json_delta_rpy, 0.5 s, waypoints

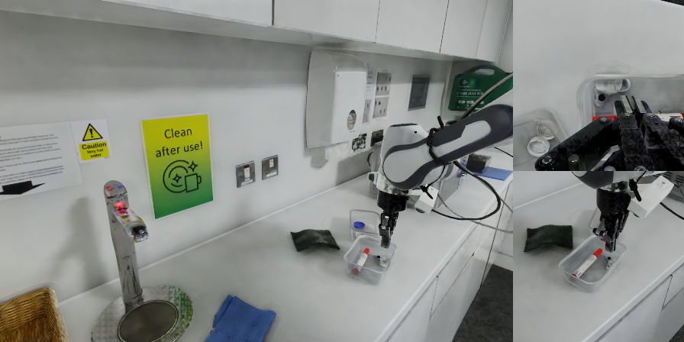R 488 -84 77, 0 0 -100, -28 96 0, 7. Camera 143 647 523, 76 -58 -30, -61 -79 -1

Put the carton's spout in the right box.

{"arm": {"position": {"x": 1.8, "y": 0.5, "z": -54.5}, "rotation": {"roll": 0.2, "pitch": 0.0, "yaw": -0.3}, "grip": 0.07}}
